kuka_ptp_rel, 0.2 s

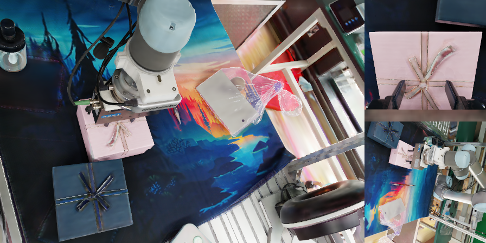R joints -26 -77 93 -106 -90 -21, 559 -138 95, 0 0 -100, -6 -100 0, 57. Camera 798 -377 761, -24 50 -83, 38 84 39

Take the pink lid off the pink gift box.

PTP_REL {A1 0.00, A2 0.07, A3 0.18, A4 -0.25, A5 0.00, A6 0.00}
GRIP(56.1)
